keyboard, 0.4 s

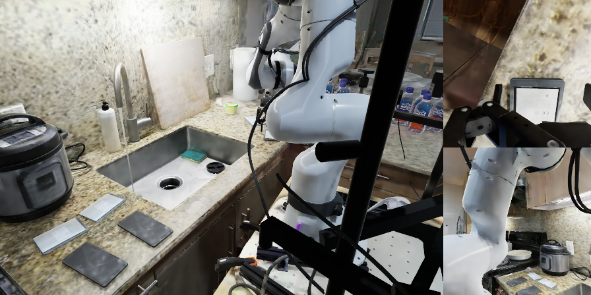R 219 531 1141, 0 100 0, -99 0 14, 89. Camera 577, 0 47 88, 100 0 0

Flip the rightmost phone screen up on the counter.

> f14 w2 x1
